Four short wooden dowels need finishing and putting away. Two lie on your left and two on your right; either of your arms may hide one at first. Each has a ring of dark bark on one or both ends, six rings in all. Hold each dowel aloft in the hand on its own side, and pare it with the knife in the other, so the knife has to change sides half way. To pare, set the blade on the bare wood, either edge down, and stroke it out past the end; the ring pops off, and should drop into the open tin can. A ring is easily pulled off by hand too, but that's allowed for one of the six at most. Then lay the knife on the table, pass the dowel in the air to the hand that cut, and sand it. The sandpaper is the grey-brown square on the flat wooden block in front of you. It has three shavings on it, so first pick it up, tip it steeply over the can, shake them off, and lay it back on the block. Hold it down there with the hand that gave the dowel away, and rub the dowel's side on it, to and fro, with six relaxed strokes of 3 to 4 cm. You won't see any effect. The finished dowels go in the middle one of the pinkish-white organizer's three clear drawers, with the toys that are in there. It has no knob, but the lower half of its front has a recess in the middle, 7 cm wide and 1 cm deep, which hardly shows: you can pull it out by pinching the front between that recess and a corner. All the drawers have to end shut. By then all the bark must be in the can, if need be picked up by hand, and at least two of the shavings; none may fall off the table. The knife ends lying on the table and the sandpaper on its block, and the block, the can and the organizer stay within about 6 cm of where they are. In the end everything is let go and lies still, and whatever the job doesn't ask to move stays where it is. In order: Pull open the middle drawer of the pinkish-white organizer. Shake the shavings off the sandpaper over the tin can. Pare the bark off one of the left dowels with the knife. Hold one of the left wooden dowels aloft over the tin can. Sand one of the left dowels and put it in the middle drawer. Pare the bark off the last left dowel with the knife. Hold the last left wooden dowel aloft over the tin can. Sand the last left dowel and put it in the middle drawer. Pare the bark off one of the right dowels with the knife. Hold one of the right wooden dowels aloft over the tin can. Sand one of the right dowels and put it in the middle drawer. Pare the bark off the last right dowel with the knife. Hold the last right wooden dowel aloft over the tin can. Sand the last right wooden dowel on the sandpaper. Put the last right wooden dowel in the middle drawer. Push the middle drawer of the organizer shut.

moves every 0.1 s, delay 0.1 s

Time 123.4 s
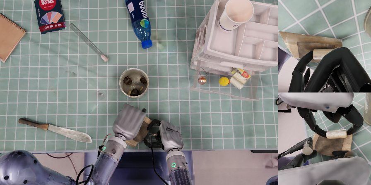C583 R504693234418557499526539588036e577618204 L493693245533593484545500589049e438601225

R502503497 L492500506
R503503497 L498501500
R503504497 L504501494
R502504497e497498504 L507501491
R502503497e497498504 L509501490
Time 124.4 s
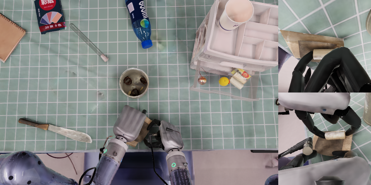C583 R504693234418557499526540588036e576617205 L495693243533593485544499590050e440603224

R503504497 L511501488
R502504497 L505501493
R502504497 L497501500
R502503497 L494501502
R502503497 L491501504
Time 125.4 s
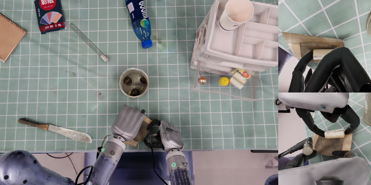C583 R504693234418557499526540588036e576617205 L493693244533593484545500589050e438602225

R502504497 L491500506
R503503497 L497501500
R503503497 L503501494
R502504497 L507501491
R502504497 L509501490
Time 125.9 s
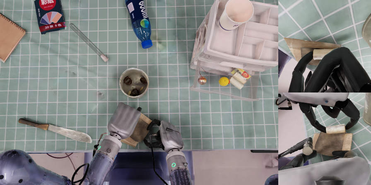C583 R504693234418557499526540588036e576617205 L491693245533593485544499590050e437601225

R502503497 L510501489
R503503497 L510501489
R503504497 L510501489
R502504497e497499504 L510501489
R502503497e496498504 L510501489
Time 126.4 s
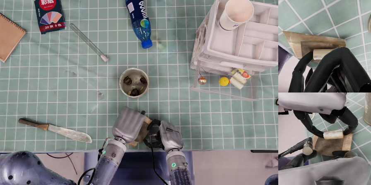C583 R504693234418557499527540588036e576617205 L495693242533593485544499590050e440603224

R502504497 L510501489
R502504497 L509498492
R502503497 L505495498
R497492505 L498486502
R491480512 L491478505
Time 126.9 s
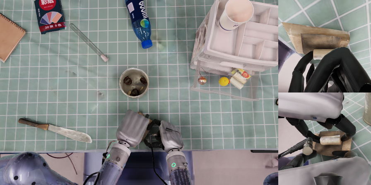C583 R504693233419558498527541587036e575616206 L497690240533593483545501589050e441603224

R491483511 L494484505
R495492506 L499494502
L501499498
R500498502
R500498502
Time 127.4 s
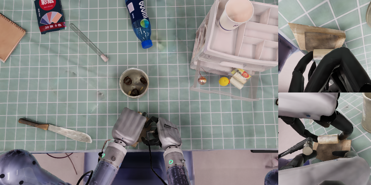C583 R502689236419558498527541587036e575614209 L495686241533593483544500590050e440599226

R499498501
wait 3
R514498502501500498510 L510494508503504501490
R528496503503500497510 L519489516507509501490
R548498504504500495507 L531481527511514502490
R558500503504499494500 L536477532512518503490
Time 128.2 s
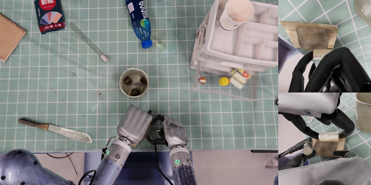C583 R512687238420560500527536589042e581609207 L502683247529595487555495583050e443594227

R566503505504499492500 L542472536514520504490
R567504504504499492500 L543471537515520505490
R568505503504500492500 L546471535515520505490
R568507502504500491500 L545472534514519507490
R568506502503499491500 L547474533515519508490
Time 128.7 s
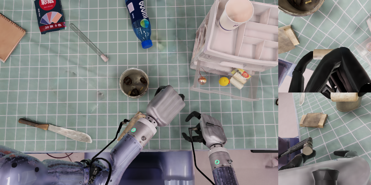C583 R545688241429570505531524592042e598596198 L524669265517598503581484556050e452582227

R568505501503498491500 L549475532515519509490
R569504501503498491500 L551484529515518512490
R568504501502499491500 L552492525516518514490
R568502503502499490500 L546503517515516515490
R567500505502498490500 L538511513514514515490
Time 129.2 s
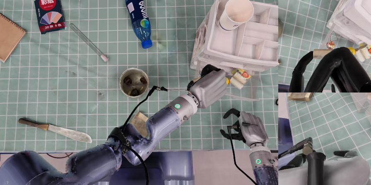C583 R579689245440580509532514594042e605585189 L550660280501596528597492523050e466581222

R566499510501498489500 L524521506510510511490
R566499513500498489500 L513527502507506508490
R563497519501497489500 L504528500504502504490
R562497522501497488500 L500524500
R558497523500497488500 L499514500
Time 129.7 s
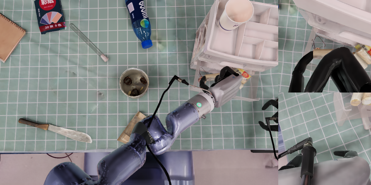C583 R612687255455589510531504595042e606583188 L557671282494592538599501514050e474595216

R555499522499497488500 L499505501
R545500518499498489500 L499501500
R535502514499499491500
R517503506499499496500
R505502500 L499499502
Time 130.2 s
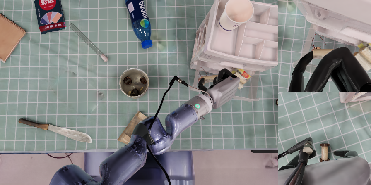C583 R633686264470595510529499596042e604588191 L557673282493592539599502513050e474598214

R499502498
hold
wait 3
L500500500500500500521
L500500500500500500521
L500501500500500500515
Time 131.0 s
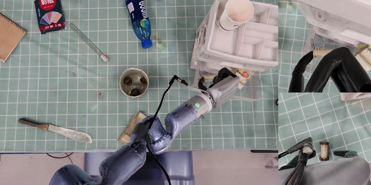C583 R632687264470595509528500596042e604588191 L557672282493592539599502513054e474598214

L500500500500500500506
hold
L500501498
hold
hold
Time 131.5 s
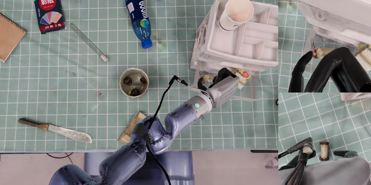C583 R632687264470595509528500596042e604588191 L557673282493592539599502513056e474595215

hold
L500486501
L500472500
L490465501497497496500
L478467502494495494500
L456483501492493493491
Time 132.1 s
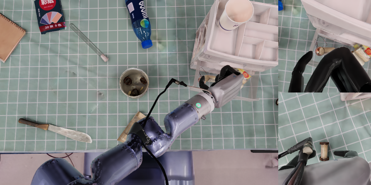C583 R632687264470595509528500596042e604588191 L553661281495594535599499516056e468584221

L441496499492491493491
L433507496492490494500
L435509494493490495500
L435510493494490496500
L436510491495489496500
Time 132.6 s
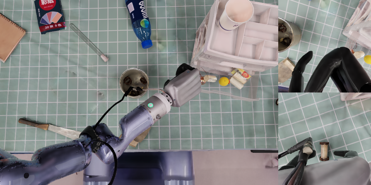C583 R632687264470595509528500596042e604588191 L521663278502598522594491533054e447576228

L436511489495489497500
L436511488495488498500
L436511487495488498500
L436511486495487498500
L436512484495486498500
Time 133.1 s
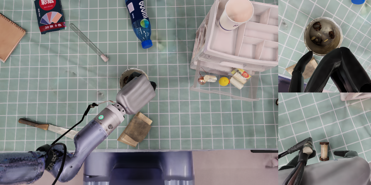C583 R632687264470595509528500596042e604588191 L489668271504599514584490553054e427577228

L438512483496486498500
L438514482496486499500
L438515481496485500500
L438515480496485500500
L440516479496485500500
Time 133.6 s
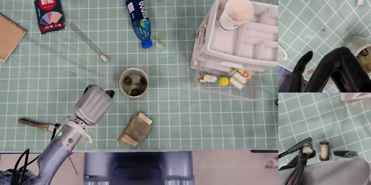C583 R632687264470595509528500596042e604588191 L458675261504600507567492574054e410582222

L440516478496484501500
L440516477497483501500e469515478
L440516476497483501500e469515475
L440517474497483501500
L444515475498484501500
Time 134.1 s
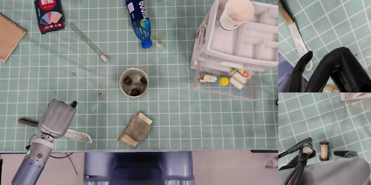C583 R632687264470595509528500596042e604588191 L428683249503600502542497591054e396589211

L446514476498484502500
L456511480498487502500
L465509483499490502500
L481505491499495501500
L494502496
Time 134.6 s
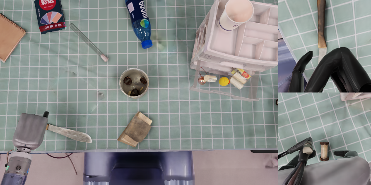C583 R632687264470595509528500596042e604588191 L408688240500600500522500598054e389593203

hold
hold
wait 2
R501508500 L500508500
R501515500 L500515501
R500519499 L501520499
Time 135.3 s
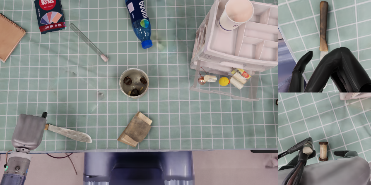C583 R633690264470595509528500596042e603591192 L408691240500600500522500597054e389595202

R500519498 L501520499
R500517498 L501518498
R500516498 L501516499
R500509499500500499460 L500510499500500500460
R500504499500500499460 L500504499500500500460
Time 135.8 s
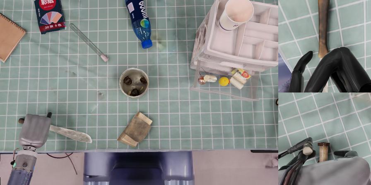C583 R632698264470595508528500596024e601600192 L408699240500600500523500597027e390601201

R500500500500501500482 L501501499500500500479
R501499500500501500487 L501501499500500500483
R501499500500501501487 L501501499500500500483
R501500501501500500487 L500501499500500500483
R501489500 L500489499
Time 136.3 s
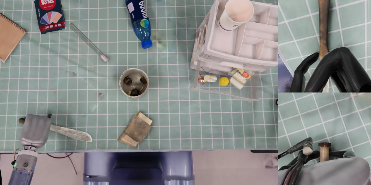C583 R633697264470595509529500596018e601598191 L408699240500600501522499597023e390600201

R499478499 L500478500
R502469503 L499471502
R502468505 L498470503
R500482503 L498482502
R501493502 L498493502
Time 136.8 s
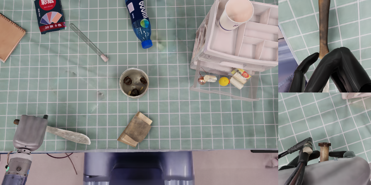C583 R633686264471595509529500596018e604588191 L408688239500600500522500597023e388593203

hold
hold
L499499501
L499499501
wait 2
R488502497498504505490 L506493506503506501490
R477504494497508510490 L512487511505511503490
R464506491496513516490 L519480518509518504490
R458507489495516519490 L524476520511522505490
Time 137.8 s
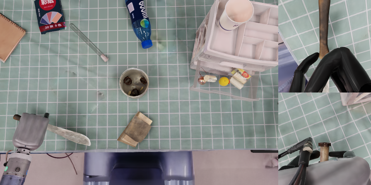C583 R624688261460591509538508592018e604583192 L413683243497600507537494593023e389591204

R452507488494518522490 L527473521513524507490
R450505488493519522490 L529473521514524507490
R449503488493518522490 L530474520515523507490
R449503488492518522490 L530475518515523508490
R448501489491517521490 L531476517515523508490
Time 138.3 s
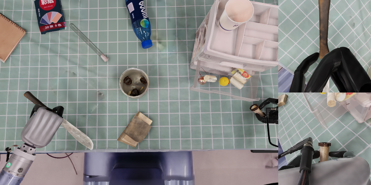C583 R598691254431571516556538573018e602576197 L428670254492594534574482565023e392587209

R446498492491517522490 L532476516516523508490
R444494498492516523490 L532476516517522509490
R442490501492515523490 L533477515518521509490
R439484508492514523490 L534478514518521509490
R438481513493514524490 L534479512518521509490
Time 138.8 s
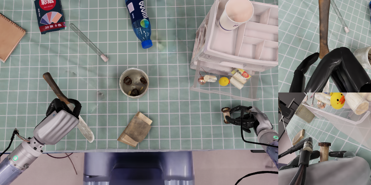C583 R568687253414542530551571548018e596571204 L444657262496577564595483526023e398585215

R440478517494513524490 L534479512518520509490
R440477517494512525490 L535480511518520509490
R440476519494512525490 L536481511519520509490
R442475521494512525490 L535482511519519510490
R443475525496511524490 L535482510519519510490
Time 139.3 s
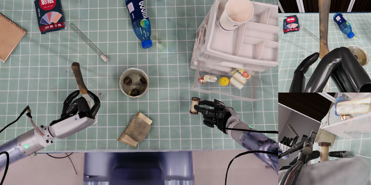C583 R538675262413507548523593529018e591570210 L461647269511552585599500487023e407582221

R444475528496510524490 L536482510520519510490
R445476530496510524490 L537483510521518510490
R446476532497510523490 L538483509520518510490
R447480531497510522490 L539484509520518510490
R447484530497509521490 L541484509522517510490e521495506
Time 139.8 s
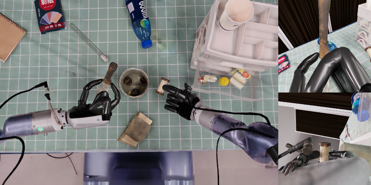C583 R510662278427477565488597521018e585579215 L480637274534524591587528460023e418578226

R456490523497507517490 L542487507521516509490e522496506
R464493517498505513490 L543487507520516508490
R482497509499503506490 L537490505516513507490
R494499503 L531494503513510505490
L517499501507505503490
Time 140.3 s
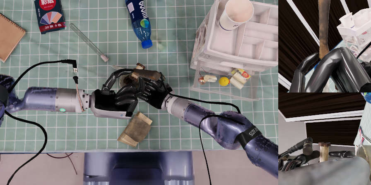C583 R496659284438467571472594519018e579588218 L499631278554501584570554453023e428576229

L506500501
hold
hold
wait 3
R501501500501501500490 L504503498
R501501500501502500490 L508506495
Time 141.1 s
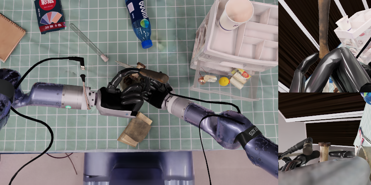C583 R496659285438467571473594520018e579589218 L501632278555500583569556454023e430576229

L511509493
L511508493499500499490
L502504490
L495501486
L491500482
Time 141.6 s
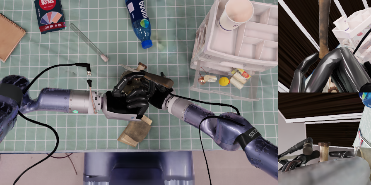C583 R496660285439467572473594520018e580590217 L503634274555499584570555455024e431576229

L490501482
L486498487
L483495493
R495502490 L489494500
R489502480 L497497501
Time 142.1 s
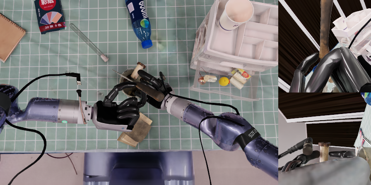C583 R496659284439466572473594521018e581591216 L497633270555501583570555454024e428572228

R484501475
R485501476
R492501486 L503502497
R498501496 L506504495
R502500502 L508506495
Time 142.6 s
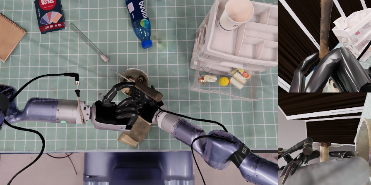C583 R489659274439466572472594520018e584597212 L498633269555501583569555454024e428572228

L509506495
L508503501
L509502506
R498499499 L510500510
R498499499 L509499511
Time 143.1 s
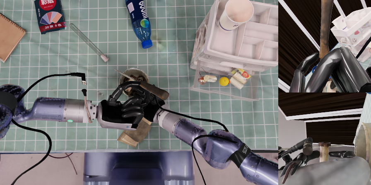C583 R490660275439467572473594521018e584597212 L501635271555501584569555454024e430574229

L509499511
L509499511
L502495512
L495491513
L495494508
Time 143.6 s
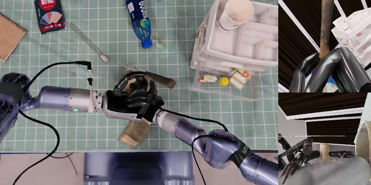C583 R490659275439466572472594521018e584597212 L503633278555501583570555453024e431578229

L498499502
hold
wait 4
R506499500505498495490 L488503500496496497490
R512498499509495490490 L476506500492491495490
R516497500513493486490 L464511499487486492490
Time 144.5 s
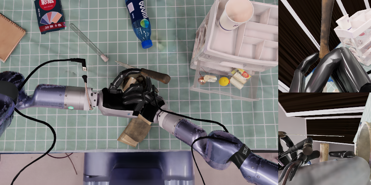C583 R491659274434466567478594526018e585596212 L498635277551504586574550454024e427579228

R516498499516490482490 L458511500484482489490
R512500498518489481490 L457516496482480488490
R508501498519489480490 L459516494482480488490
R502501497518490480490 L461518492481480488490
R500501497518490480490 L462518492482479488490
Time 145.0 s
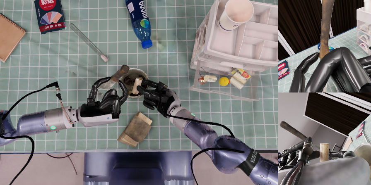C583 R496659273413474541501584554018e587593212 L477643274522525594594520472024e414584224

R498502496519489480490 L463518490482479488490
R498503496519488480490 L463518489482479488490
R496503495519488481490 L464519488482479488490
R495503495520488482490 L465519488482479488490
R496503494520488482490 L465520487482480488490
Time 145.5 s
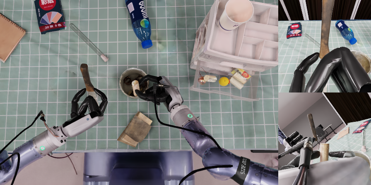C583 R494660271401497515511556582018e584593214 L458653268496552585600495508024e403590217

R496503494520488481490e492500506 L465520486482479488490
R496502494520488482490e491500507 L465520485483478488490
R496502493520488482490 L465521484483479488490
R497503492520488482490 L464522482483479488490
R497502492520487483490 L464521482484478488490e482507479
